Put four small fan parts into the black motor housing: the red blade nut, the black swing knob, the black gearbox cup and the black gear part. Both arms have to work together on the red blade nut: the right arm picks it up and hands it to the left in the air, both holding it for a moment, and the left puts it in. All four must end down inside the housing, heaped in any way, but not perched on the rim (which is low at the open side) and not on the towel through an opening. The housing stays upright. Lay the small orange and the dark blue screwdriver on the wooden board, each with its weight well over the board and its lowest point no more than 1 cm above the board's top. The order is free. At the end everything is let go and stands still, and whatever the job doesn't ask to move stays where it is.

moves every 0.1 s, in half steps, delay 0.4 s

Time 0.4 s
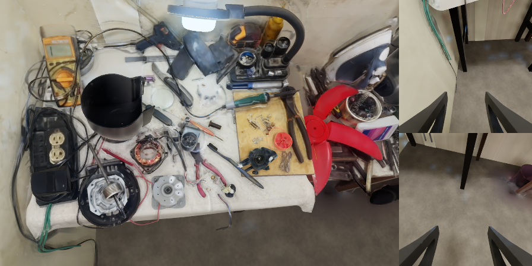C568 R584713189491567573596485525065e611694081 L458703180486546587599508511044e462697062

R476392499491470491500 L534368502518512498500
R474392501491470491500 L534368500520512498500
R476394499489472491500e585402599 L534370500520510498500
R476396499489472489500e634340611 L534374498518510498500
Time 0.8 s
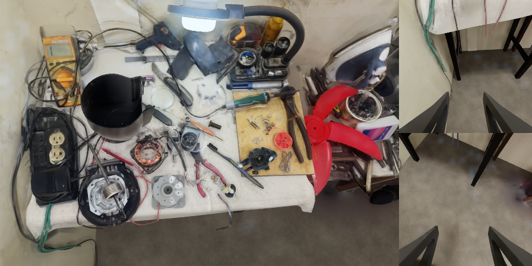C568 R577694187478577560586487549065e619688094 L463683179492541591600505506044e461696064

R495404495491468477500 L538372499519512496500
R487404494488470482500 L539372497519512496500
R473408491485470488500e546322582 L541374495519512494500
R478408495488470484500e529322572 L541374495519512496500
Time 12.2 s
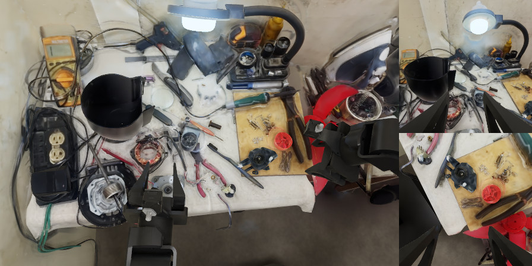C568 R577644294468594512535500594065e662617255 L496624283502517598600500497044e485686201

B518491502
B518491502
B518491502
B518491502
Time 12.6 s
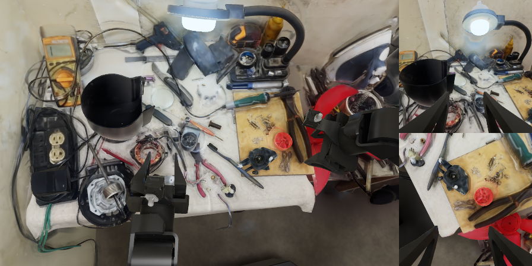C568 R577644299468594512535500594065e663617261 L497624288502517598600500498044e486686205

B518491502
B518491502
B518491502
B519491502
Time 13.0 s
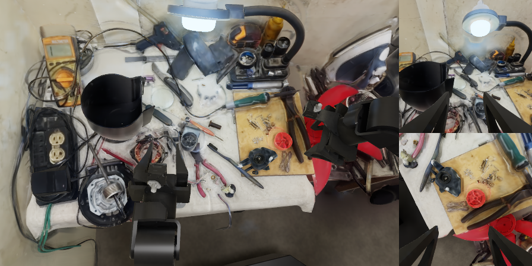C568 R577644304468594512534500594065e663617266 L497624293502517598600500498044e487686210

B514494502
B510496501
B505498501
hold
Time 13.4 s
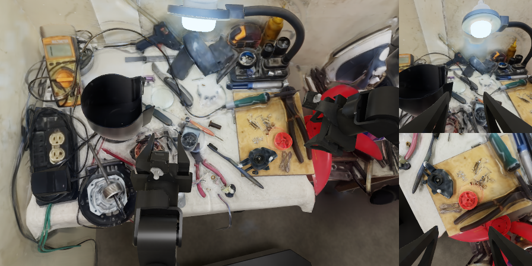C568 R578644309468594511534500594065e664617271 L498624297501517598600500499044e487686214

hold
hold
R491530502500490502500
R483558502501482504500
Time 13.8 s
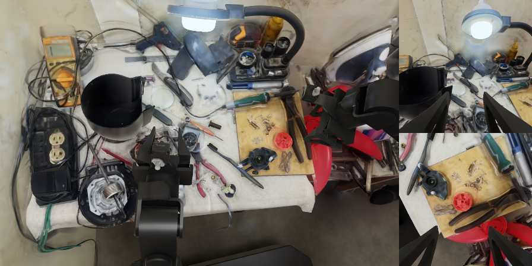C568 R578644311468594511534500594065e664617274 L498624299501517598600500499044e488686217

R491558502496490501500e498496502
R492560500496490501500e497486503
R488554508503482503500
R493564513502484502500
R490574508498492502500 Le484496496
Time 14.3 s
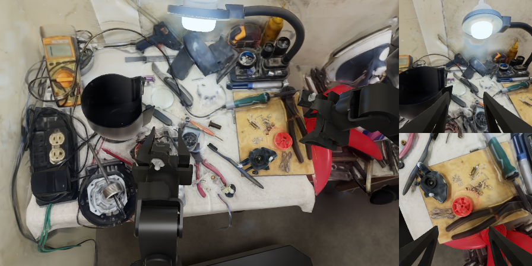C568 R575653311464593508526501597065e664619274 L498624299501517598600500499044e488686217

R487580503494496499500e482518508 Le482496496
R480560498496496499500e479510512
R484544500
R488524499
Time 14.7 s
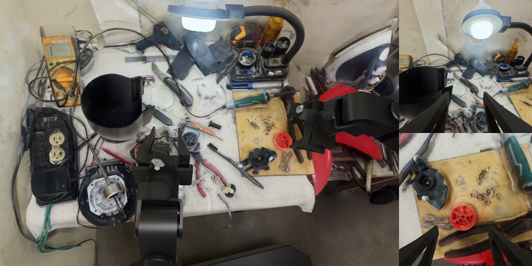C568 R574663313461592507515499599065e663620275 L498625299501518598600499499044e487686217

R490516498
R490508498
R490506498
R490506498
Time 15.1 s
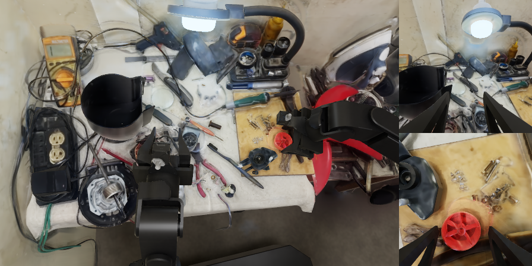C568 R572671313461592506514500599065e661622275 L498625299501518598600500499044e486686216

R490506498
R495506497498498500466
R497506497498500500466
R500506500498502500480
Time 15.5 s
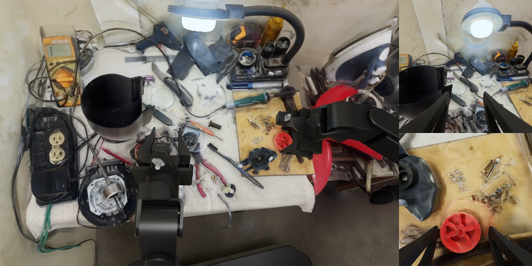C568 R572672313461592506514500599065e661622275 L498625299501518598600500499044e486686216

R502506498498500500487
R500506498498500500487
R502506498498500500487
R500476498 L506498501493504496500
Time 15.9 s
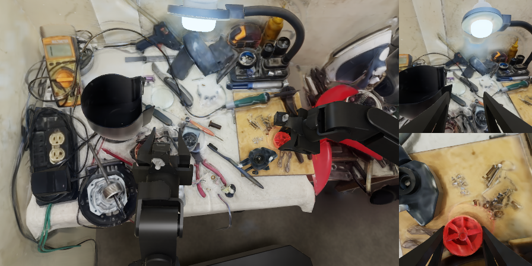C568 R571672312460592505513500599046e660622276 L498625299501518598600500499044e486686216

R500446498 L510496500483510492500
R497448503 L503490503491506496500e470476522
R479434503510496510490 L499482506491504496500e461468526
R464426494511494517490e502468502 L505498503478508497500
R459418491512492519490e501466504 L508484508483508494500
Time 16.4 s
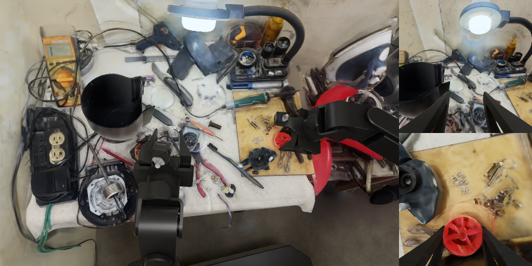C568 R572671311462593502514503599046e660622276 L500627299507526596600497494044e484685217

R451426491515490524490 L512486511479512491500e425434532
R436442483516490530490 L512496511470512489500e363392518
R453462481510492521490 L488496509480504506500
R450466476510490521490 L491490510483506502500
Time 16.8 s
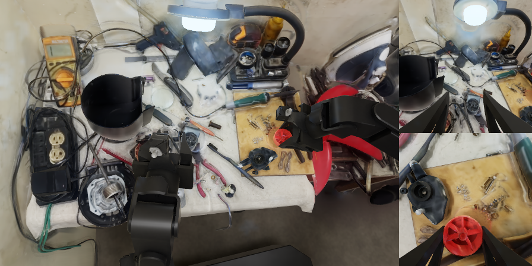C568 R567660312455589507513499599046e660619277 L501624298512535593599492490044e475677222

R441458480514490530490 L519500508470514487500e437410516
R455464479510490521490 L497494512482504500500e434412509
R455466479510490519490 L481480512485500503500
R442456483514490528490 L508496508472510489500
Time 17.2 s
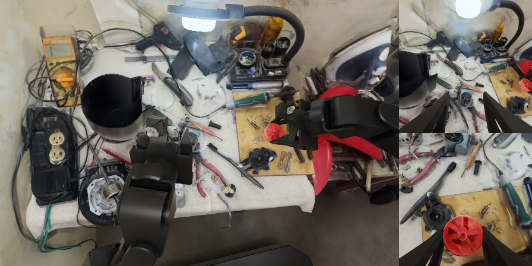C568 R557654311440579511509494599046e658619277 L504624298525548584596481482044e458661225

R454464477508490520490 L503500513481506495500
R456466477508490520490e483526504 L491484514484502496500e472438508
R446456483514490530490e478532505 L502494511474508490500e472430508
R455466479507492522490 L491486514486502499500
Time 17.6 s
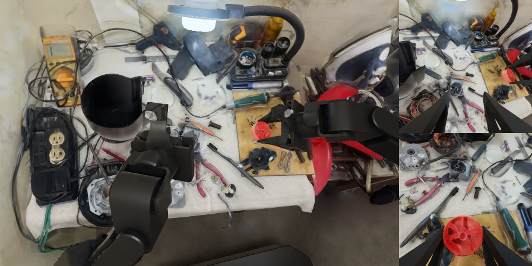C568 R547648309427567513506487599046e656622278 L508625298536562570593472477044e450648226

R456466478508492520490 L493486515482502496500
R446450483514490530490 L504496509471510491500
R455464479510490521490 L498488516483504494500
R461470483509492516490 L490484518487500495500
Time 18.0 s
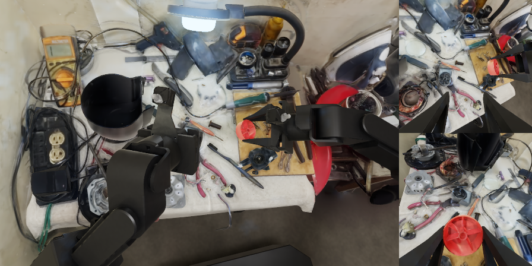C568 R538644306417555512504483598046e651628280 L508622298542569560591466476044e446638229

R463464489510494521490 L498494510479506493500e491454504
R458464486508494520490 L497490514483504494500e490448506
R475476492506496512490 L489488514492498498500
R482480496504498511490 L491494512490500498500
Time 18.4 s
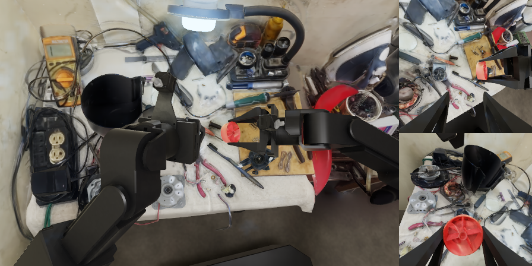C568 R529638304409541512502476597046e646631281 L511623298550574544587456475044e444630230

R482476500506498512490 L498494510489502495500
R479478495504496511490 L502490511491502496500e493458503
R482478496504498509490 L504492509493502496500e490452498
R488482499504500507490 L489490512497498503500
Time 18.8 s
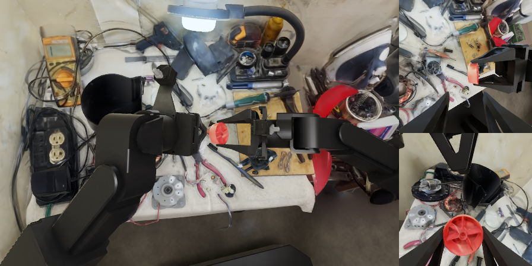C568 R523634302405530511502472596046e642634282 L511622298554577535584452477044e443624231

R486482497504498509490 L489492510494498499500
R486480497504498509490 L498492510495500497500
R488480497504498507490 L502492509495502497500e494462499
R492482498503498505490 L500492510e491452494
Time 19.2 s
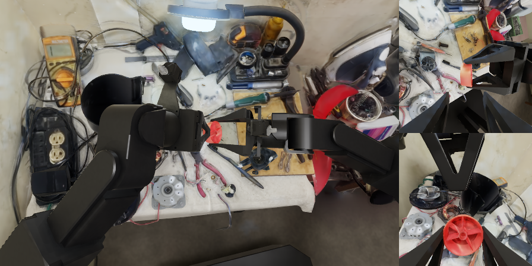C568 R519632301404525510502470595046e640635282 L512622298556578528583448477044e442619231

R496484501e494506501 L483490512501494504500
R500486502e496506499 L485492511
R500488500 L496492507
R500490500 L498492508
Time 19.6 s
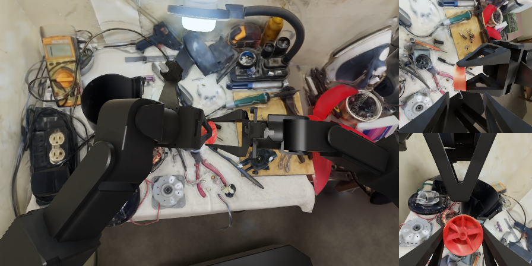C568 R517631301403521509502469595046e638636282 L514622298558578523581447477044e442616231

R500488500 L501494506
R500488500 L501494504
R500490500 L500496502
R500494498
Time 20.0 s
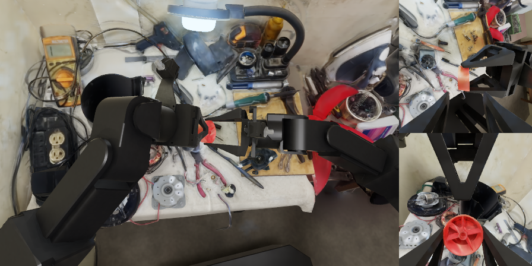C568 R516631301402520509502469595046e638637282 L512622298557578524582447479044e441613230

hold
hold
hold
L511512505
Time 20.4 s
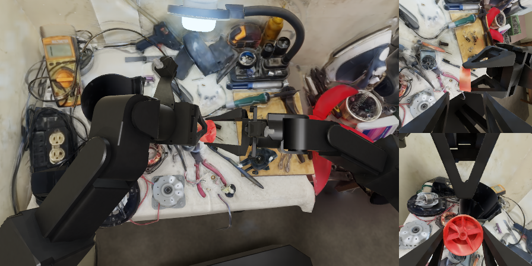C568 R517630301402520509502469595046e638637282 L511621299557578524582447479044e441613230

L519524508
L519526505
L518528504e500480502
L516534504e498476500
L502530500497500505500
L495508505
L497510503
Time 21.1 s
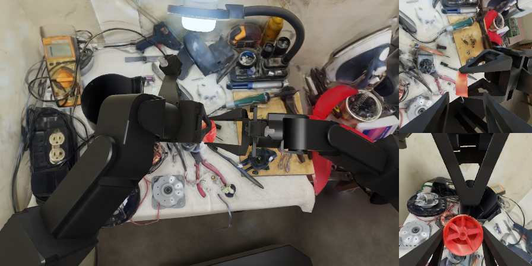C568 R517630301402520509502469595046e638637282 L516624301560576525580444478044e442612231

L499512504e499486498
L503518505e499484498
L500518502
L495512503
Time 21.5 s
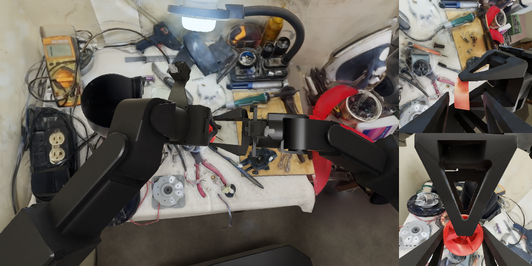C568 R517630301402520509502469595046e638637282 L517627301558578524581446478044e442610232

L496508499498500501463
L496508499498500501463
L496506499500498502477
L501502496500500500491
